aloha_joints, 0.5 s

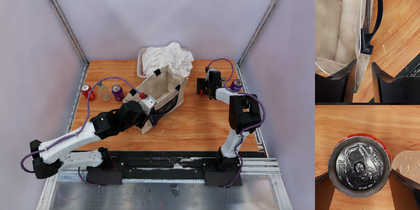R joints 5 105 60 1 2 1, 455 -269 59, 72 3 -70, 6 -100 1, 79. L joints -62 55 56 -37 -18 -5, 181 81 241, 63 -52 -57, -69 -71 -11, 26. Camera -184 13 970, 50 2 -87, 1 -100 -2
[-1.076, 0.965, 0.977, -0.654, -0.313, -0.079, 0.30, 0.091, 1.834, 1.049, 0.024, 0.030, 0.011, 0.91]

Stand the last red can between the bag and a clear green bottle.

[-1.227, 0.975, 1.300, -1.002, -0.432, -0.182, 0.57, 0.089, 1.553, 1.178, -0.384, 0.031, 0.006, 0.92]
